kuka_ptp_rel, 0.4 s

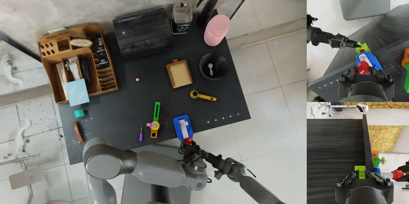R joints -13 22 -80 95 -50 9 54, 359 -85 -52, 37 93 -1, -3 2 100, 18. L joints 126 82 -98 -114 6 9 68, 387 -72 68, 38 -4 -92, 12 99 0, 35. Camera 421 114 1150, 12 1 -99, 14 -99 1

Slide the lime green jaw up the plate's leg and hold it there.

R: GRIP(3.7)
L: PTP_REL {A1 0.94, A2 0.27, A3 0.64, A4 0.04, A5 0.96, A6 0.61, A7 -0.31}
L: GRIP(20.6)
